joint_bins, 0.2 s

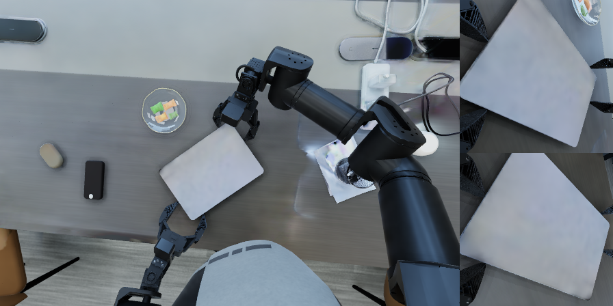R joints -42 -28 60 -65 5 -21 84, 346 -70 9, -43 45 -78, 73 68 -1, 92. L joints 62 32 -4 -134 -3 16 -16, 157 145 12, 51 -51 -69, -71 -71 0, 92. Camera 290 -98 787, 0 7 -100, -35 -94 -6

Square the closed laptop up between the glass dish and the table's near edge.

133 125 126 116 128 141 124 255 127 136 138 131 134 124 118 255
